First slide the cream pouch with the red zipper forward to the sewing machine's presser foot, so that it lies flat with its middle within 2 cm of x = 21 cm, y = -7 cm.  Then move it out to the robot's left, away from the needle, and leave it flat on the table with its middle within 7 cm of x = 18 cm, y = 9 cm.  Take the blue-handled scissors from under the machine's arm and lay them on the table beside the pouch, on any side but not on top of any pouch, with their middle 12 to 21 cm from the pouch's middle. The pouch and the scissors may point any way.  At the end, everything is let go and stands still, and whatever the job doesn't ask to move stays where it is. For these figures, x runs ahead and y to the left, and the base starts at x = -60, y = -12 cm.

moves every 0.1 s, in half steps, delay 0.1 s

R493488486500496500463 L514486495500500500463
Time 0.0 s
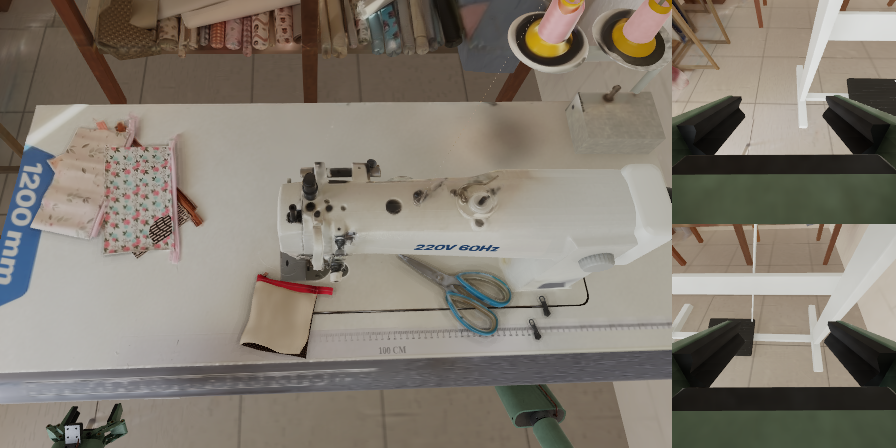C566 R598772297493566575600503507077e612730157 L382785269497567574600499505076e387732129 E500534

R488476471498494498463 L529468490500502500463
R481462453496488498471 L549450487500504500472
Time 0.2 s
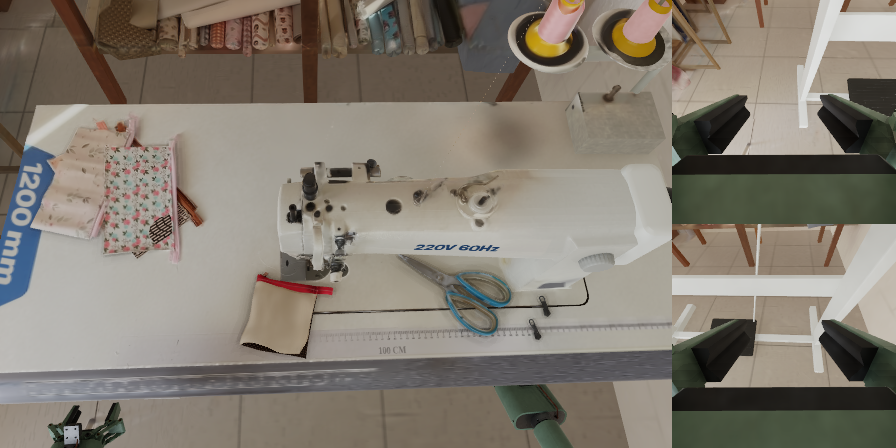C566 R597770295492566575600503508059e613730156 L383783269497567574600499505059e387732128 E500534

R474450440496486498491 L561438482500504502491
R470442432494484498506 L574428479500504502506e504500496
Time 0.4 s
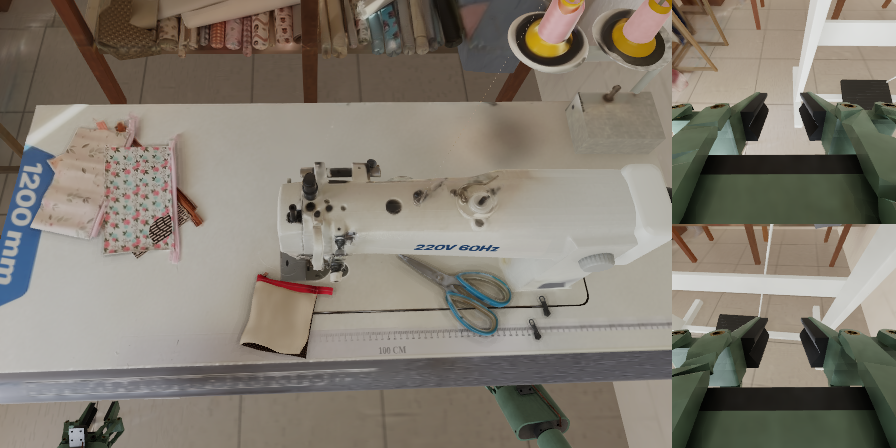C566 R594767291489567574599503512034e614731155 L387779268498567574600499504034e389732128 E500534

R467440426494482496500 L578424477e498498504
R467438426496482496500 L576424477500506502500
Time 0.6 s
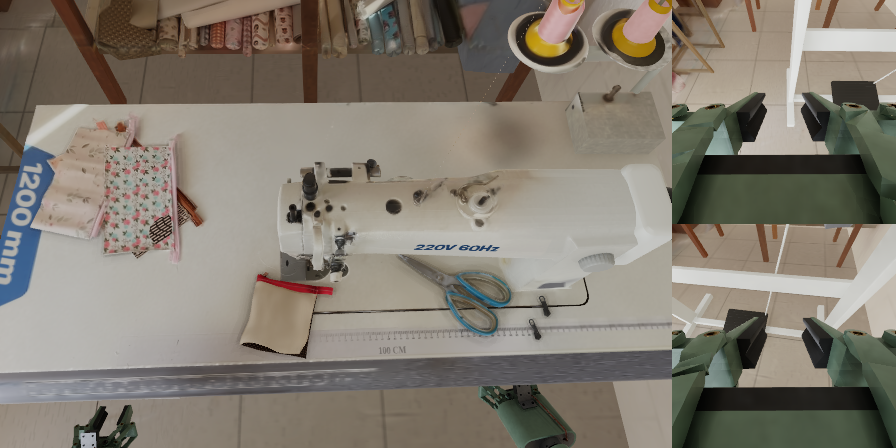C566 R590759282484568571598502520038e616731152 L398770265499567574600498503038e391732128 E500534

R467438426496482498500 L576424477500506500500
R467436426494482496500 L578422477500504500500
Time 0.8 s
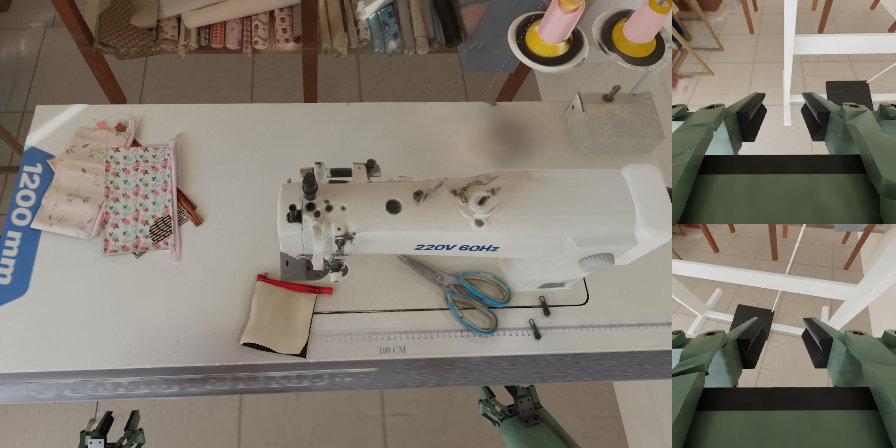C566 R586752275480569569596501527038e618731150 L405763262500568574600499501038e393732129 E500534

R467436426494482496500 L580422477500504500500e506496536
R472436438496482498500 L580420477500504500500e495494550
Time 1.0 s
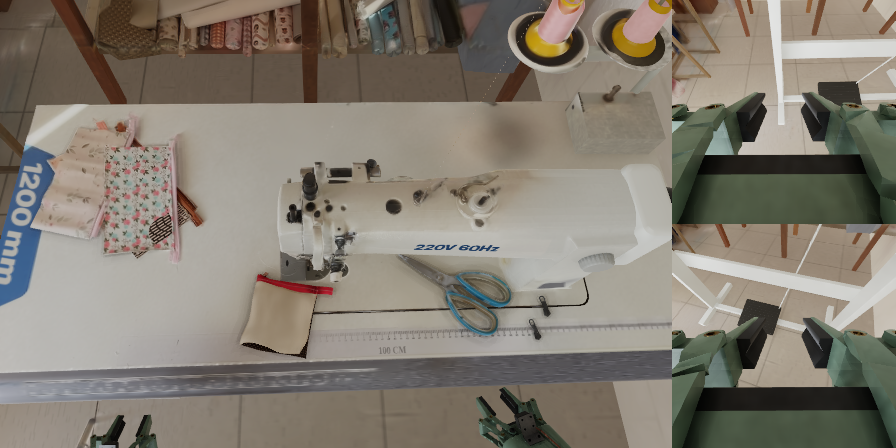C566 R582745266476571566594501533038e620730151 L414755260501568573600499500038e396732131 E500534

R477438452496484498500 L576420479500506504500
R482436471496488496500 L577418483500506502500
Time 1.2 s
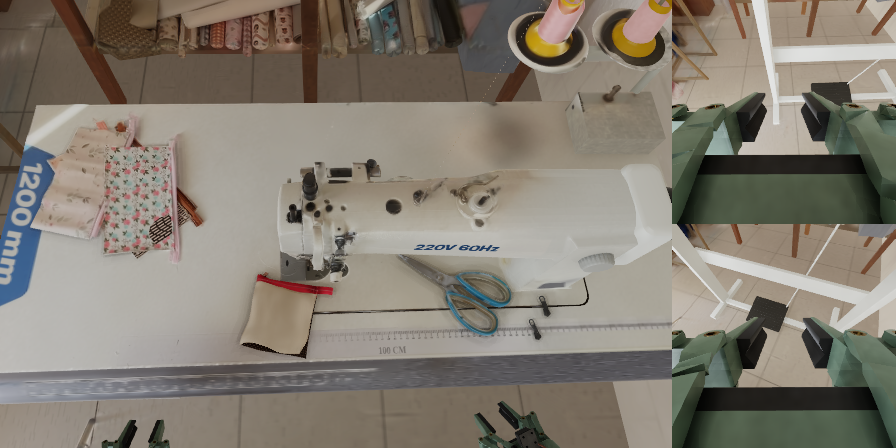C566 R578738260472572563592501540038e622730154 L422747257502568573600499498038e397731136 E500534

R485432483498490498500 L579420485e527486574
R488428493498490498500 L579416493500504498500e522480590
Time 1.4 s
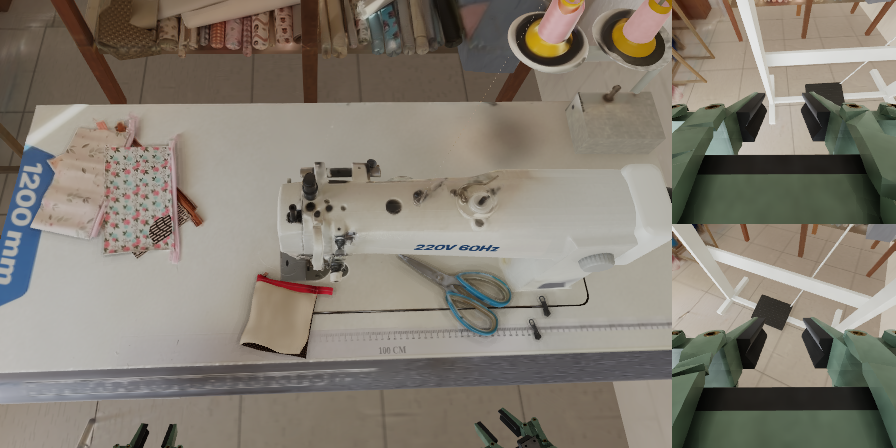C566 R576732257470573561590500544038e622728160 L431739255503569572600499497038e401731143 E500534

R490430499498490498500e508468595 L574414501
R492426503498490498500e508462597 L578412503502504500500
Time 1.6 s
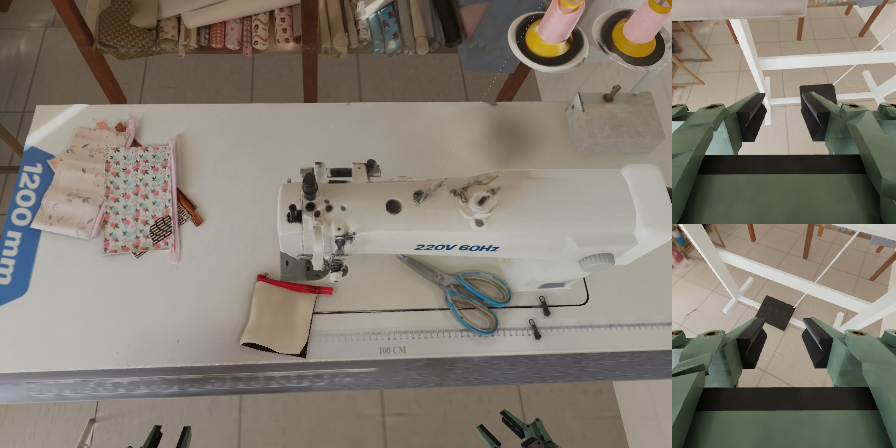C566 R575724257467574559588500548038e622726169 L439731255504569572600500495038e404728152 E500534

R492428501498492498500 L578412503e548456599
R492426501498492498500 L576414503500504500500e539446607
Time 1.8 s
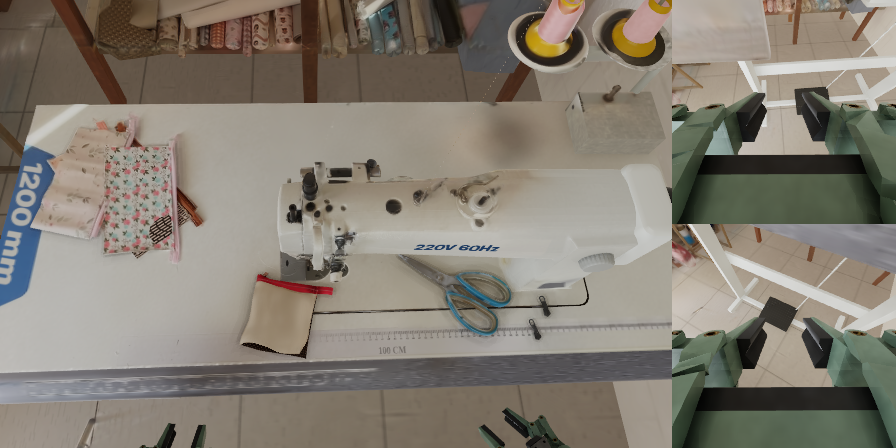C566 R573717256465574557586500551038e622722179 L447722255505569572600499494038e411725160 E500534

R490428501498490498500 L574412505
R492426503498492498500 L578412505
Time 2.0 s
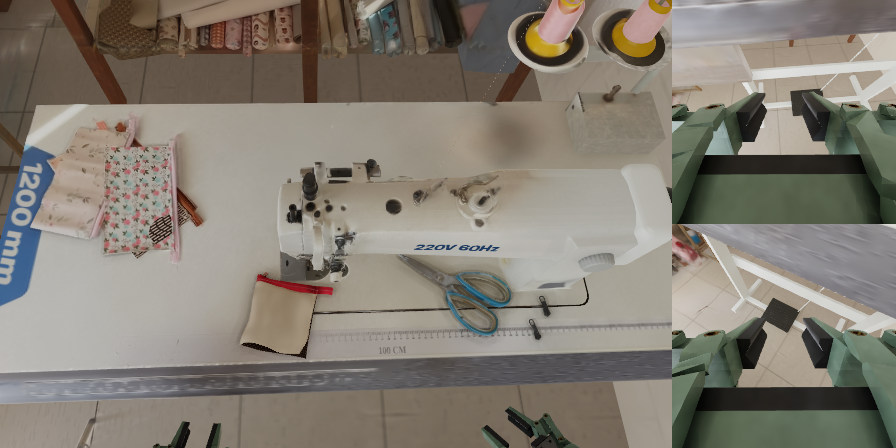C566 R572709256464575556584500555038e621717189 L454713256505569572600500493038e416719171 E500534

R492426501498492498500 L580412503502504500500e559428582
R492426503498490498500e497432580 L578412503500506500500e547420583
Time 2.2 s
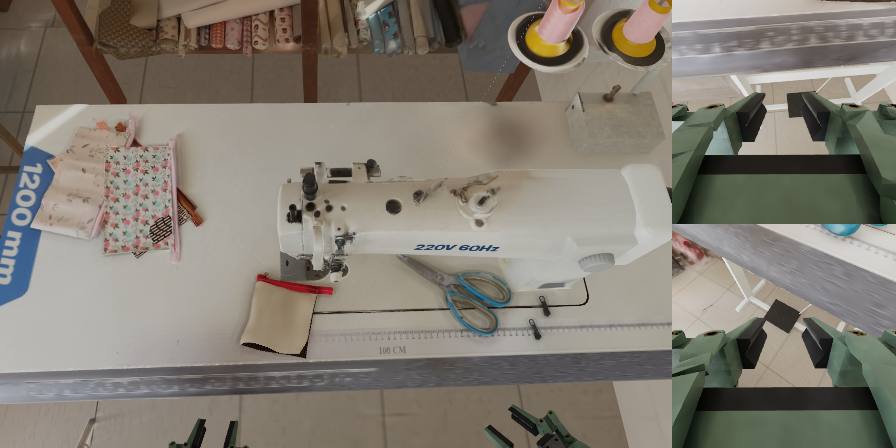C566 R571702256462576554582500558038e619711198 L463705256506569572600499493038e424713179 E500534

R490428507498490498500e501428576 L574412505
R492426526 L565410522
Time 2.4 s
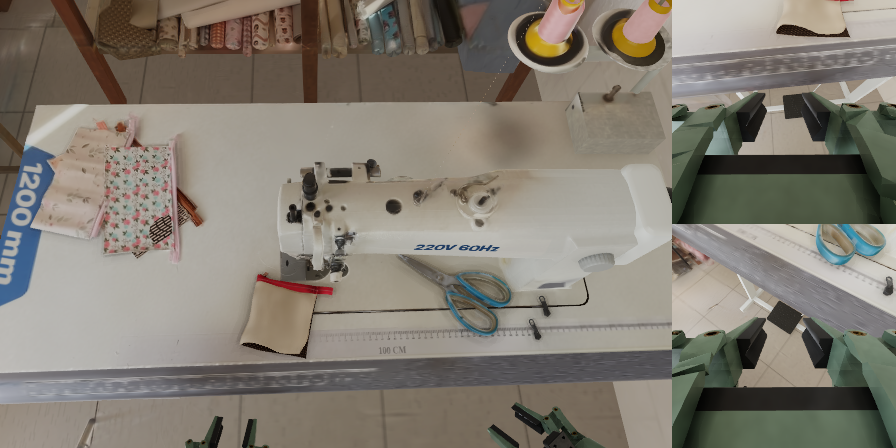C566 R569694257460576551579500561038e618704206 L471696257506570571600500491038e429704187 E500534

R493424542 L554410540e532408568
R497434546 L537422546e505412570
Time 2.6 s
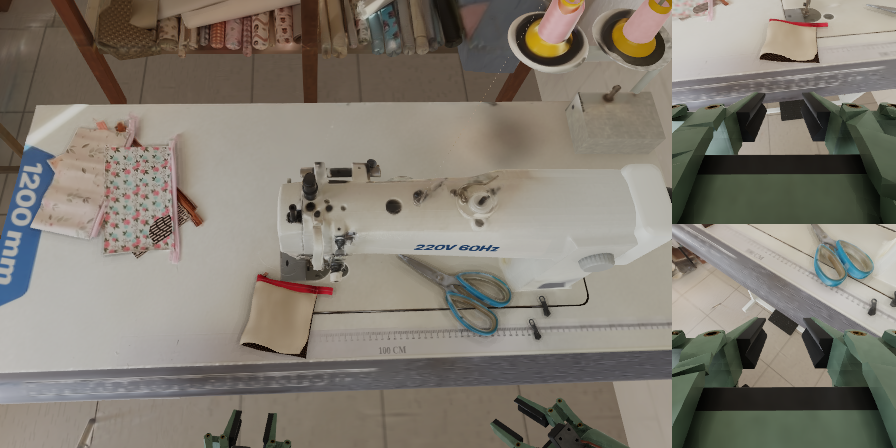C566 R568686260460576550578500563038e617697213 L478687259507570571600499491038e436696193 E500534

R499444544e511442541 L525432548
R500470524e517466521 L512462527
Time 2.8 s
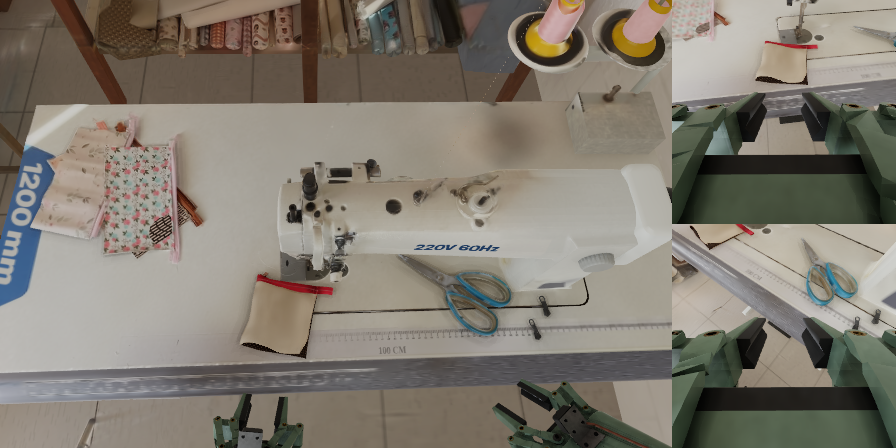C566 R567681263459576550578500563038e615691217 L481681263507570571600499491038e436688199 E500534

R504490506 L504486506e493488512
R504502500 Le492498505
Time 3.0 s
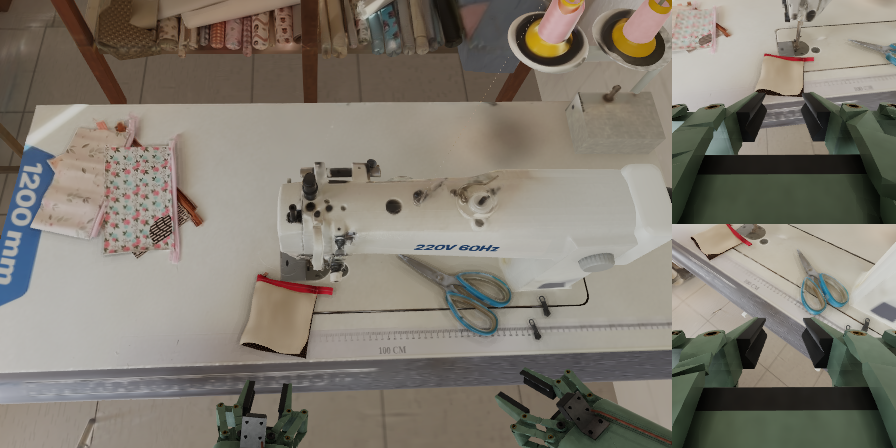C566 R567677267460576551578500562038e617687220 L483677267507569572600499491038e437683202 E500534

R504502500
R504502500
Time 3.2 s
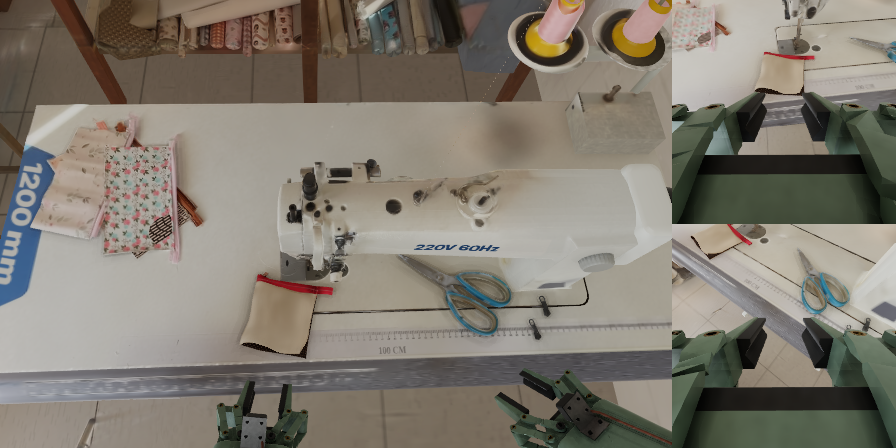C566 R567677266460576551578500562038e617687220 L482677267507570571600499491038e436683202 E500534

R504502500
R504500500
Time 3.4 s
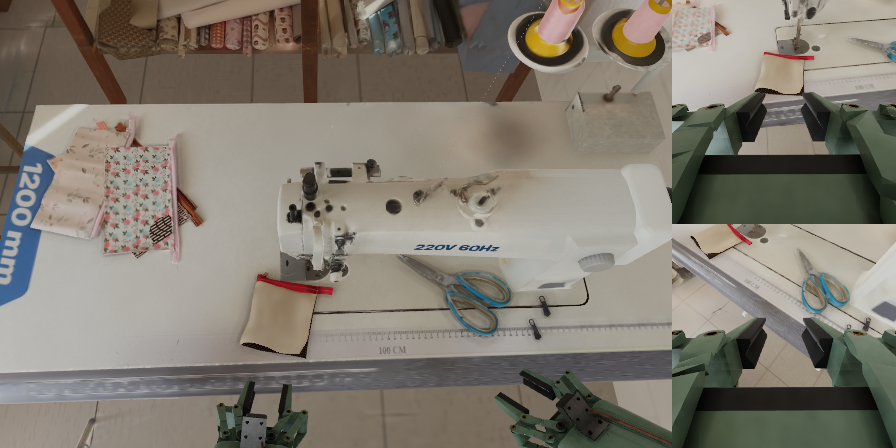C566 R567677266460576551578500562038e617687220 L482677267507570571600499491038e436683202 E500534

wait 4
L501506512e494504500
L503524540502502498500e482516499
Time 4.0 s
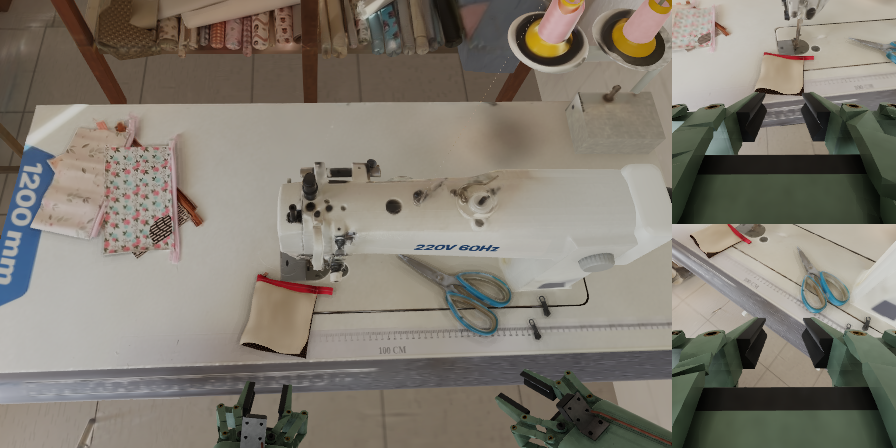C566 R567677266460576551578500562038e618687220 L483677267508569572600499490038e436683202 E500534

L501544570e468528496
L495558584504500500500e464530494
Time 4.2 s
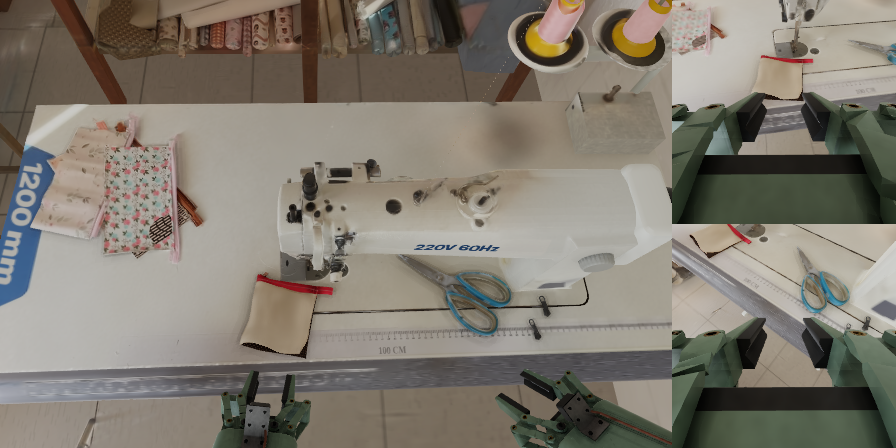C566 R567677266460577551578500562038e618687220 L483680272509569572599499489038e434685202 E500534

L491556576e466530494
L491544550502500500500e476520494
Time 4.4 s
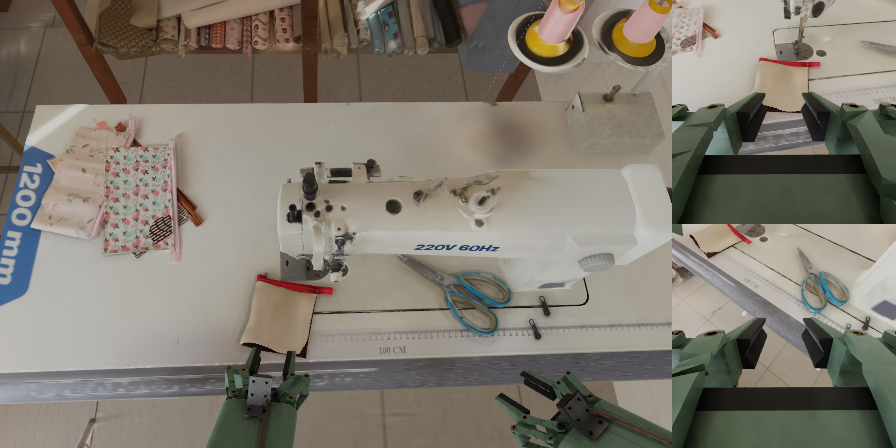C566 R567677266460577551578500562038e618687220 L483686281509568573599499489038e430688201 E500534

L497518520e488510497
L498504504
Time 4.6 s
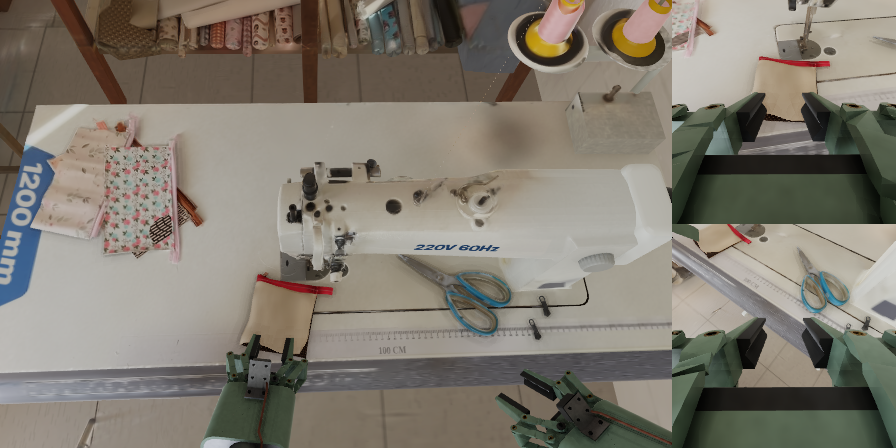C566 R567677266460577551578500562038e618687220 L482689285509567573599499489038e428689201 E500534

hold
hold
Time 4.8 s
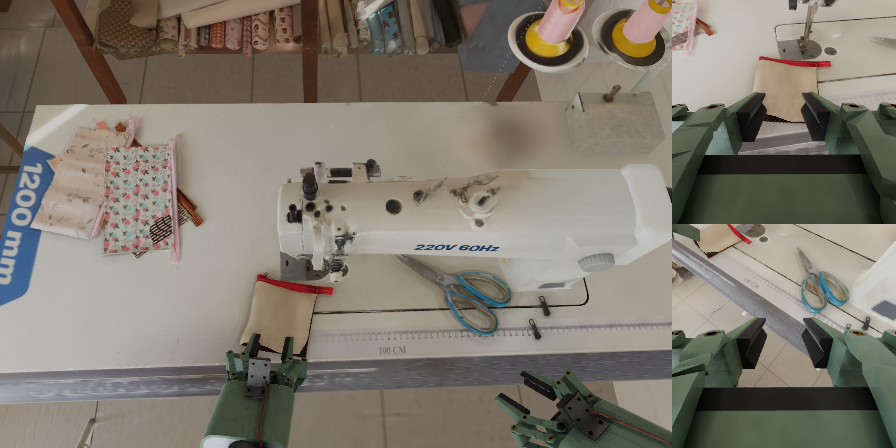C566 R567677266460577551578500562038e618687220 L482690285509567574599499489038e428690201 E500534

hold
L500504502
L500506502
L500506500e471490516
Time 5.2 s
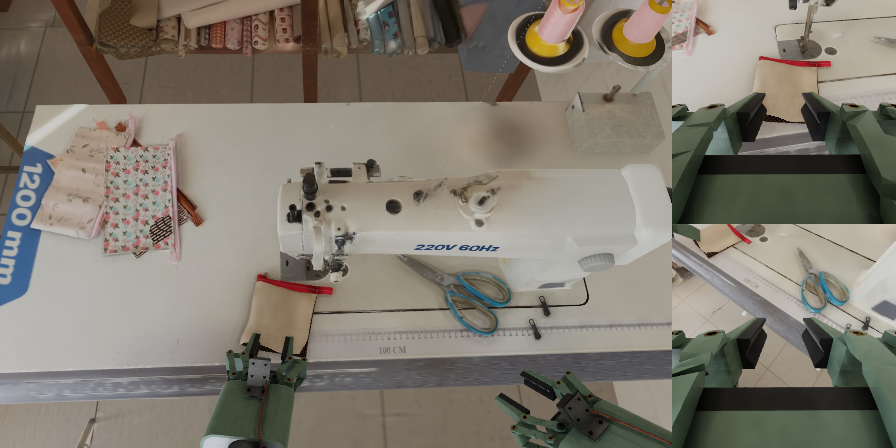C566 R567677266460577551578500562038e618687220 L482690285509567574599499489038e427690201 E500534

L500508500e465484522
L498506502
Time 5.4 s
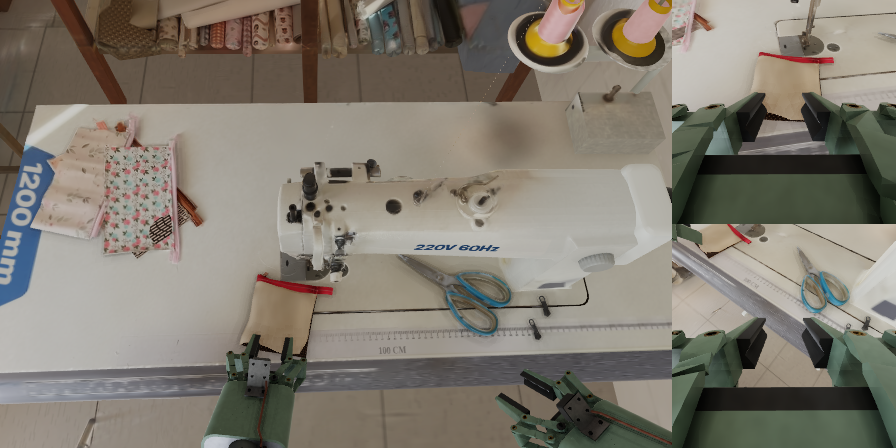C566 R567677266460577551578500562038e618687220 L482691285508567573599499490038e425689202 E500534

L500506500
L500506500e477490513
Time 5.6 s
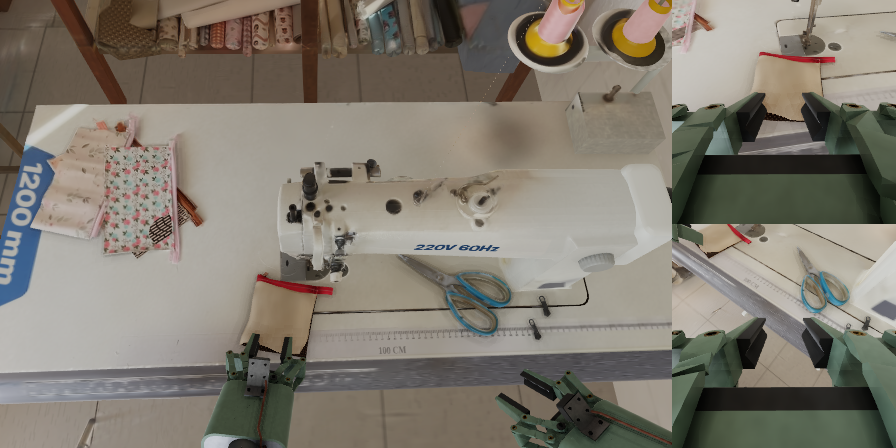C566 R567677266460577551578500562038e618687220 L482692286508567574599499489038e423688203 E500534

L500508500e471486516
L496506502
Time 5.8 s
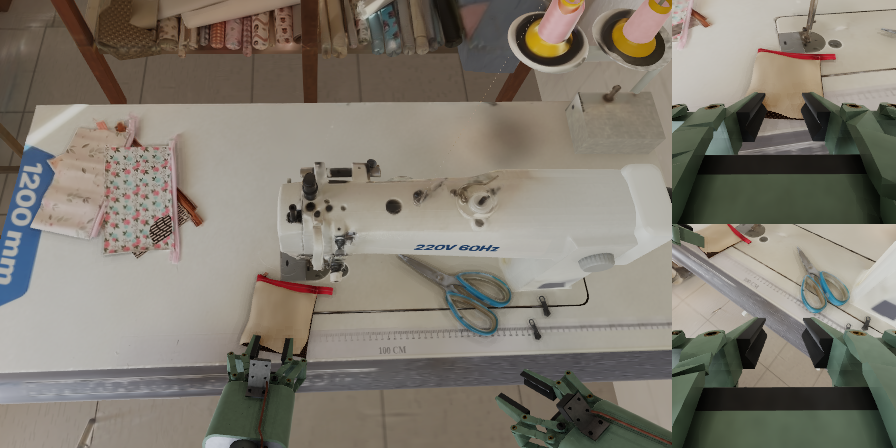C566 R567677266460577551578500562038e618687220 L482693285508567573599499490038e421688204 E500534

L500506502
L500506500
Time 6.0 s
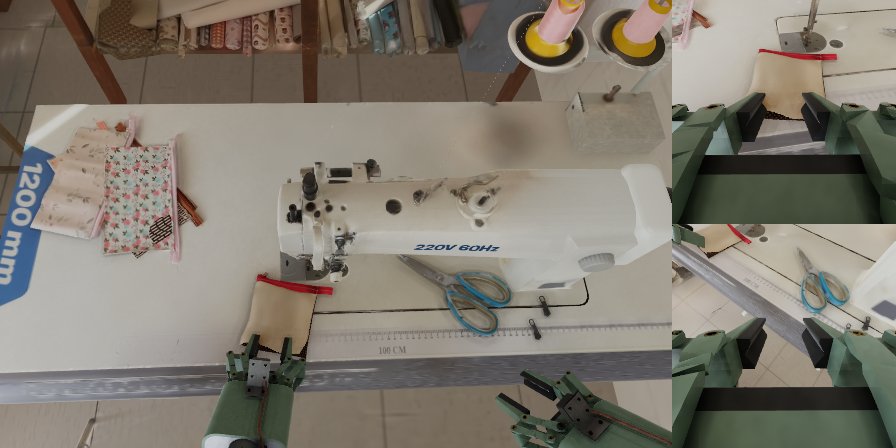C566 R567677266460577551578500562038e618687220 L482693286509567574599499489038e420687205 E500534

L500506500e479488511
L500508500e475486514
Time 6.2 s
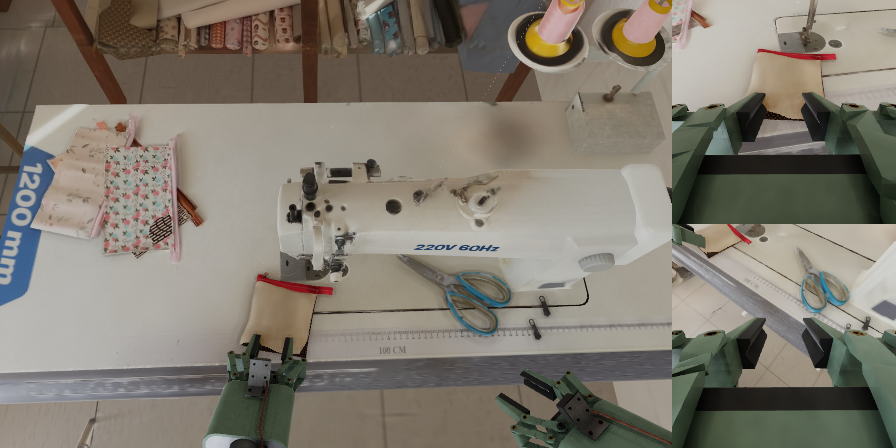C566 R567677266460577551578500562038e618687220 L482694286509567574599499489038e419687205 E500534

L500500500
L500500500
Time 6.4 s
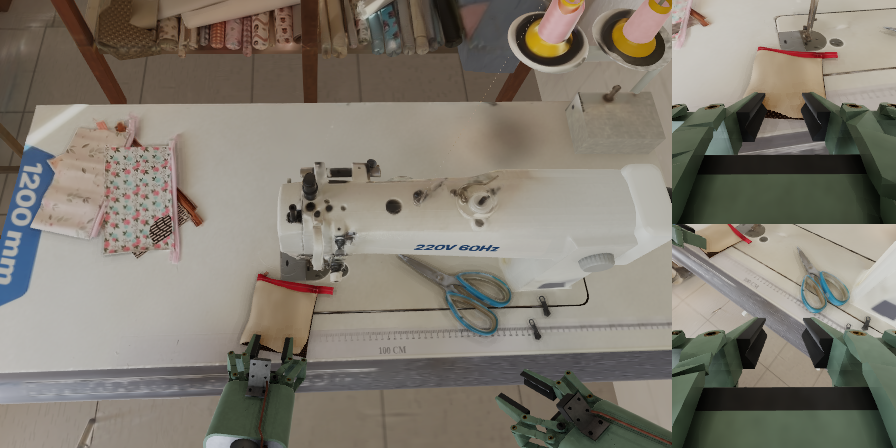C566 R567677266460577551578500562038e618687220 L482694286509567574599499489038e417685207 E500534

hold
hold
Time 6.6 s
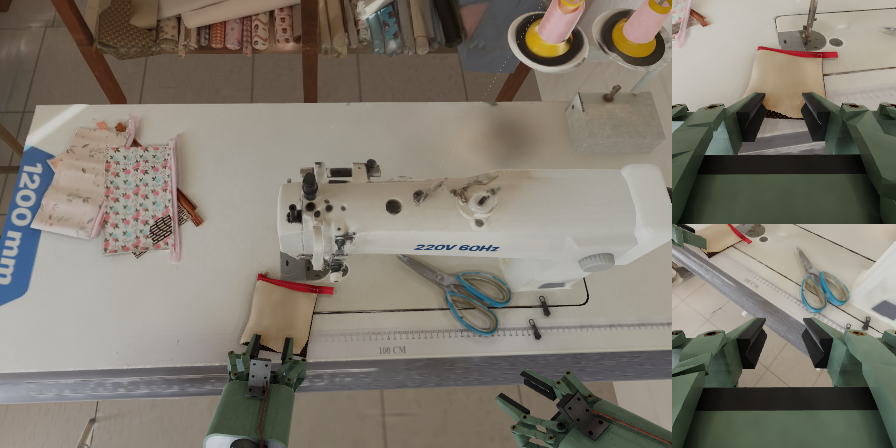C566 R567677266460577551578500562038e618687220 L482694286509567574599499489038e417685207 E500534

L501500512
L501500522
L500500524
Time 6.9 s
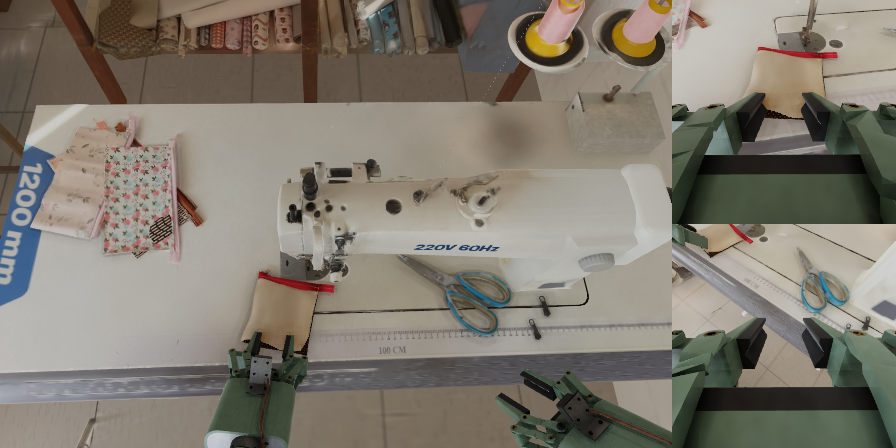C566 R567677266460577551578500562038e618687220 L482694287509567574599499489038e417684207 E500534

L501500522
L501500518e485480513
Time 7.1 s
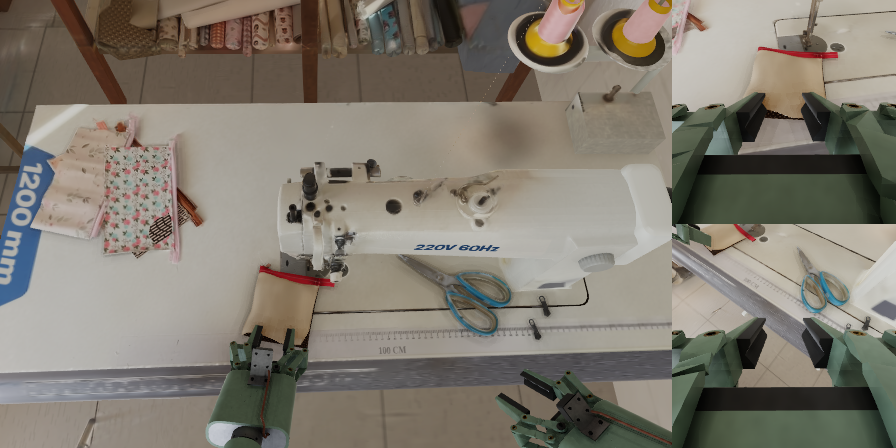C566 R567677266460577551578500562038e618687220 L482694289509567574599499489038e417684208 E500534

L499502516e483478515
L499500516
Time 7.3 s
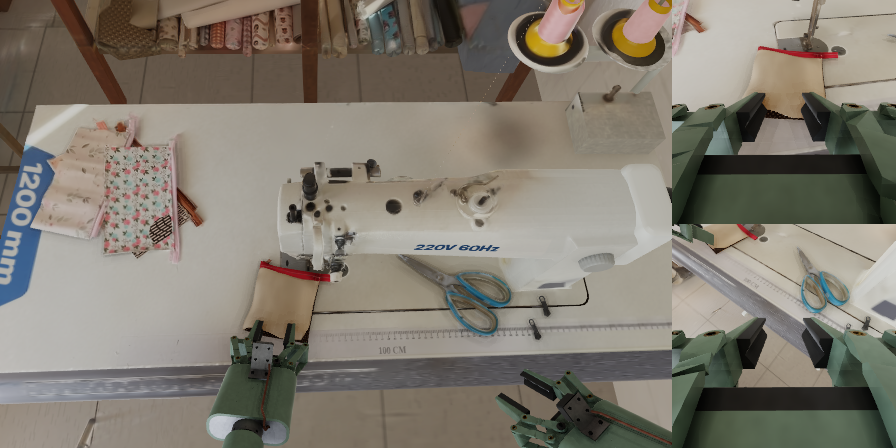C566 R567677266460577551578500562038e618687220 L482694292509567574599499489038e415682209 E500534

L501500516
L501500514
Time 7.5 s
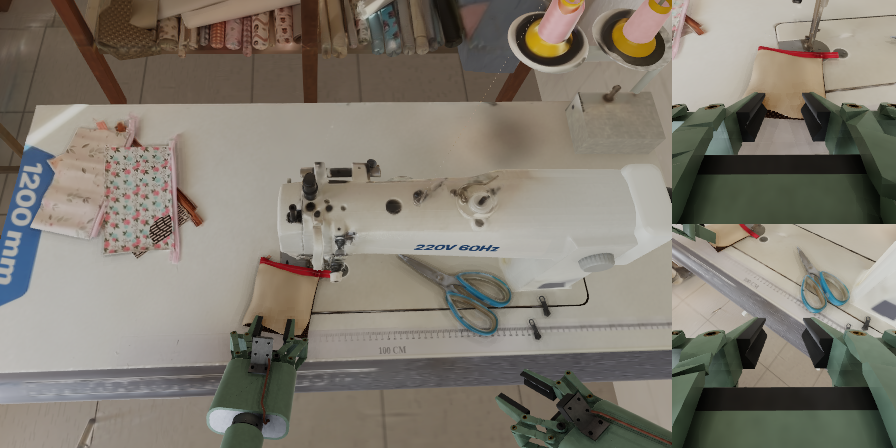C566 R567677266460577551578500562038e618687220 L482694293509567574599499489038e415680210 E500534

L499500512
L499500510e489486509
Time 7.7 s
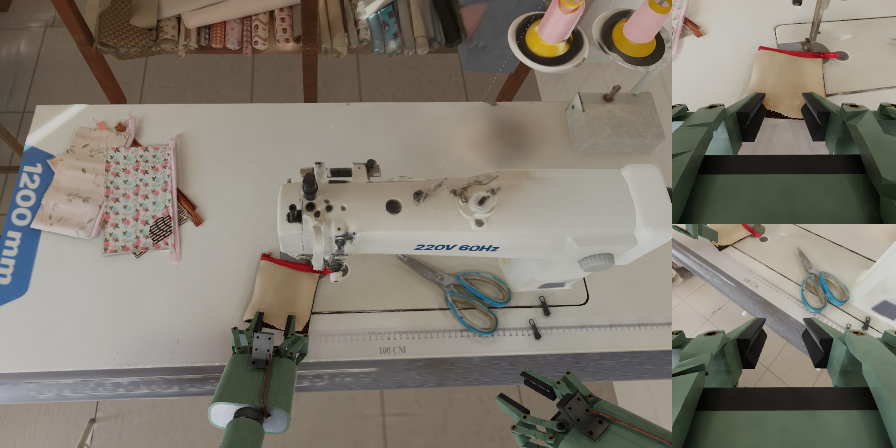C566 R567677266460577551578500562038e618687220 L482694295509567574599499489038e415679210 E500534

L499500508e489484509
L500484504
